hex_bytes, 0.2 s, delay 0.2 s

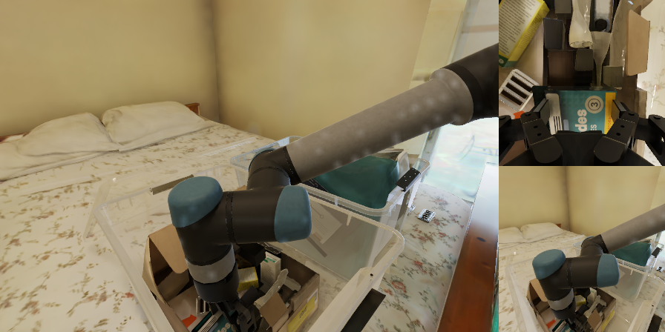R -44 464 295, 12 99 2, 72 -7 -70, 70. Camera 561, 0 42 91, 100 1 0

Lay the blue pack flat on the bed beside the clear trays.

84782D6C08A181380E2F7
